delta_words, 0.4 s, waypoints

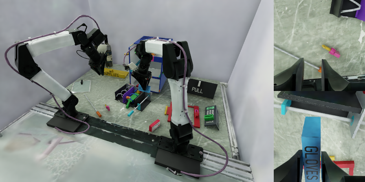R 42 485 733, -22 97 3, 41 6 91, 17. L -212 413 781, 27 86 43, 91 -8 -41, 19. Camera 627, 0 58 82, 100 0 0

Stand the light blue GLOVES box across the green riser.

R left 48 down 14 away 56 tipaway 3 cw 4 tipright 1 close 17 L right 0 tipaway 0 open 1
